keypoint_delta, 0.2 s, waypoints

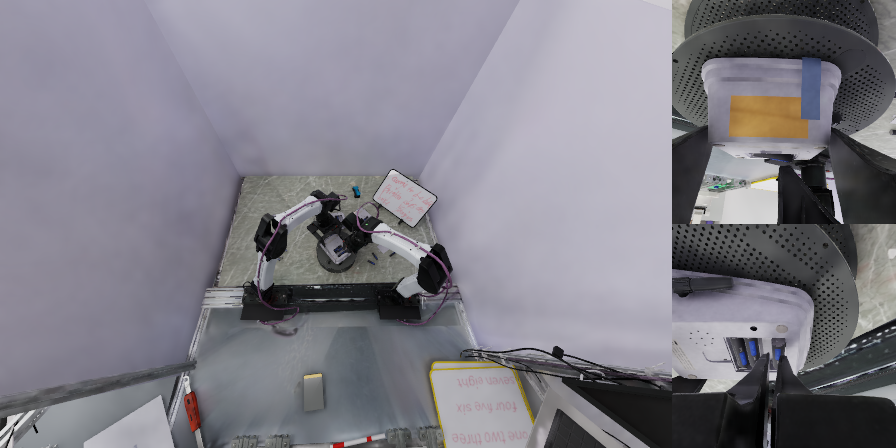R 76 847 351, -14 98 16, 61 21 -76, 6. L 1 854 409, 11 98 -15, 77 1 63, 85. Camera 972, 3 87 50, 100 -3 0

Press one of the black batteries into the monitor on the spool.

R496508502506501499506500498 L497527505449505469514496520
